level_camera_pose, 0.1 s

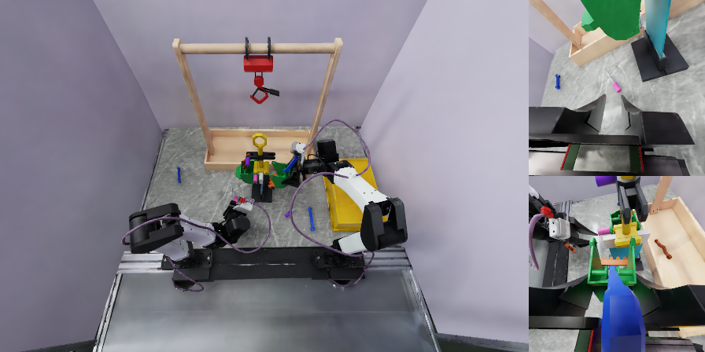R 86 765 478, -93 33 12, 16 9 98, 70. L -126 896 403, 8 28 96, 90 40 -19, 32. Camera 968, 0 85 53, 100 0 0
R522691370407533512516509598070 L468724351508528596590540481032

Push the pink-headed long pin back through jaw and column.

R524698374411541521524504597029 L467723357482526595598514515040
